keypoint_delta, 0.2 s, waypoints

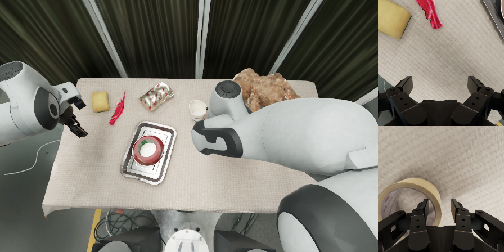R 103 791 303, 0 100 -1, -51 -1 -86, 36. L -426 706 299, 0 100 -1, 65 0 -76, 85. Camera 837, -1 92 39, 100 1 0

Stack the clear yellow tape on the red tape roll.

R499501504503500504498501496 L500500500503500497497500504
